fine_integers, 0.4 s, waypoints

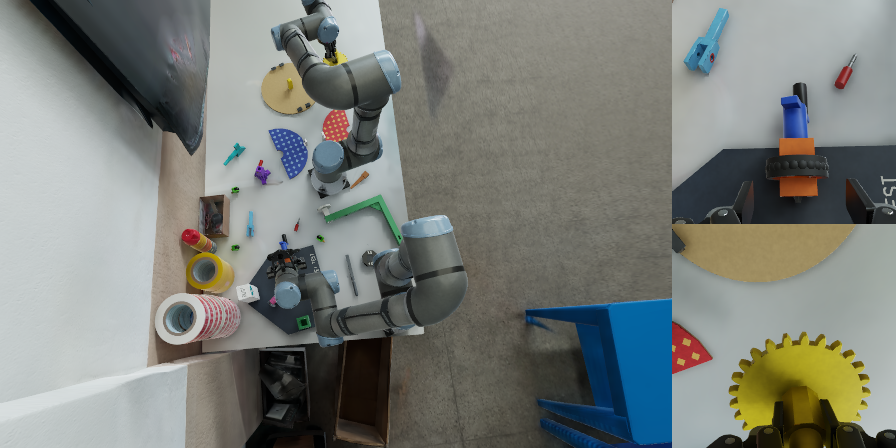R -219 -724 170, -24 11 -97, -47 -88 1, 28. L 295 -34 94, -7 -49 -87, -99 15 0, 66. Camera 219 244 1429, -11 -24 -96, -91 42 0
-21934,-72384,16973,-29692,7479,3994,2841,29496,-3366,9427,17669,-20595,4720,6626

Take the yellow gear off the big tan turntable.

-24571,-71455,15223,-29244,8489,4072,2,29504,-3373,9418,17672,-20591,4724,6634
